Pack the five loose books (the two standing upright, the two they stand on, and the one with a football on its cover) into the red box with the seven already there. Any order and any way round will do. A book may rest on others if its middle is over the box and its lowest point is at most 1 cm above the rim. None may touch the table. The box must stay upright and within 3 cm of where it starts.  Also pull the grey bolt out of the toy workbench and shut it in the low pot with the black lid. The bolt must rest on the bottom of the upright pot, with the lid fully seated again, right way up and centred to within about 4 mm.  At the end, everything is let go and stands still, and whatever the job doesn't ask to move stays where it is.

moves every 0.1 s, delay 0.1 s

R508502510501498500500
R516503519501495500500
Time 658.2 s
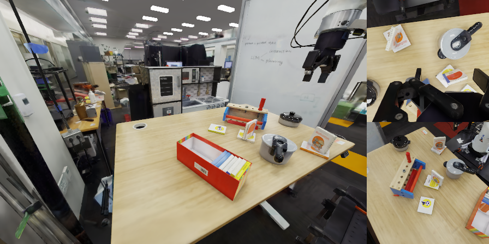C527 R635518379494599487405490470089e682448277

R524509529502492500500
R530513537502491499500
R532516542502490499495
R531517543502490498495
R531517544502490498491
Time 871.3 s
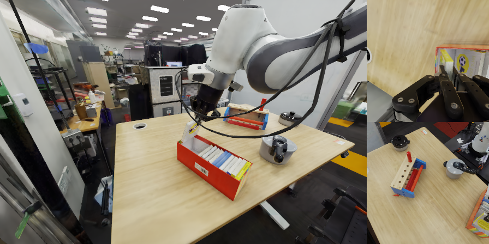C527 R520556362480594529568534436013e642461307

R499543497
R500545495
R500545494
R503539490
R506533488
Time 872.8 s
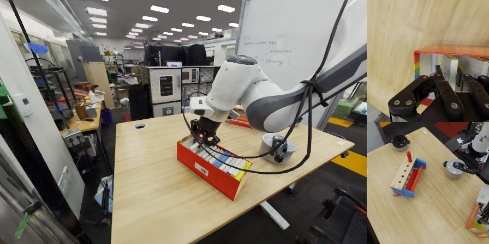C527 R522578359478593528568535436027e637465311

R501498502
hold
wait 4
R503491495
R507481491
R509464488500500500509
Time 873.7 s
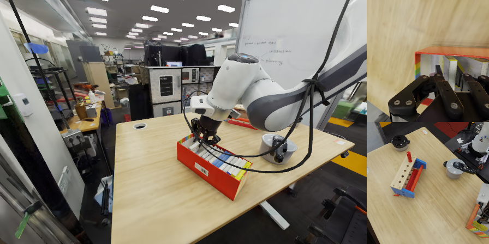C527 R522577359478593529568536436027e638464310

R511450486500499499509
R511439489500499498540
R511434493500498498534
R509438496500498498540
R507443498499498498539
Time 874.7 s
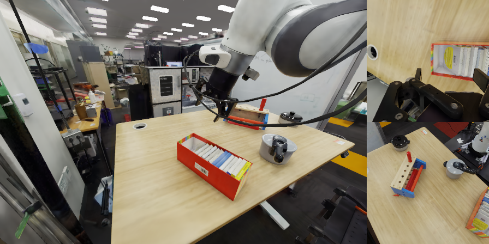C527 R526542355477593530566538435088e650454297

R496500501498498498500
R496500501498498498500
R496500501498498499500
R495500501
R495501501
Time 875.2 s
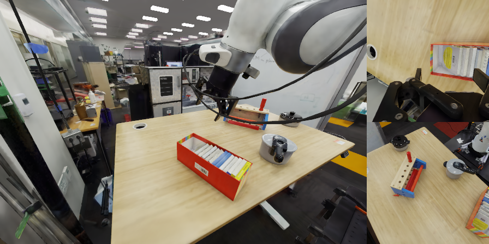C527 R526541355478593529567536436088e650454297

R496502501
R497502501
hold
hold
hold
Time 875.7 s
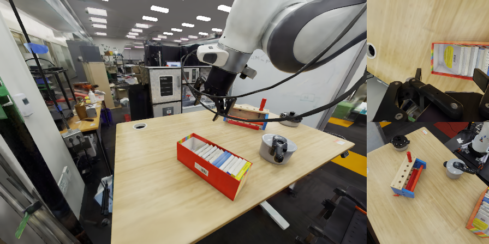C527 R525542356478593528568535436088e649454298

hold
hold
hold
hold
hold
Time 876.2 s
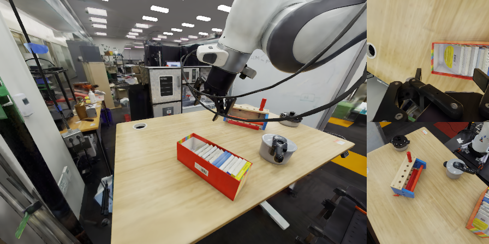C527 R525542356478593528568535436088e649454299

hold
hold
hold
hold
hold
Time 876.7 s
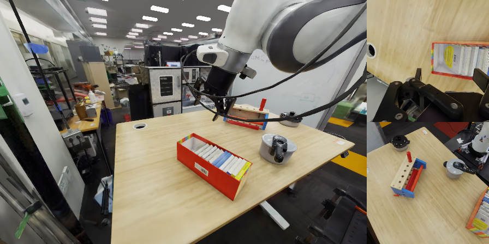C527 R525542356478593528568535436088e649454299

hold
hold
hold
hold
hold
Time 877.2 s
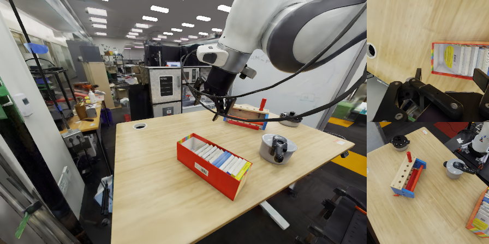C527 R525542356478593528568535436088e649454298

done
